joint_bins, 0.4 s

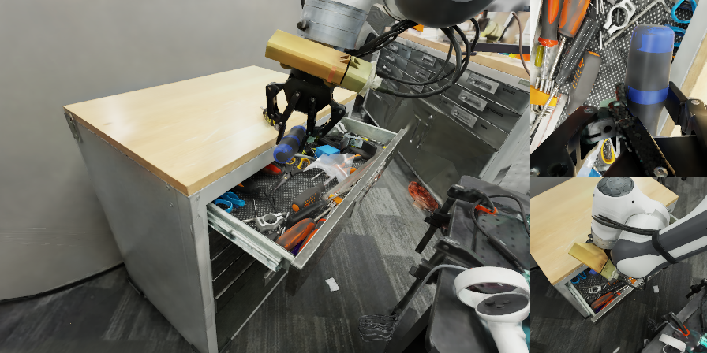R joints -22 11 46 -132 -11 150 100, 510 242 33, 12 11 -99, 92 35 15, 36. Camera 293 609 253, 48 -66 -58, -77 -63 7

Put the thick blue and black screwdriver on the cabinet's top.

129 127 127 128 129 128 127 0
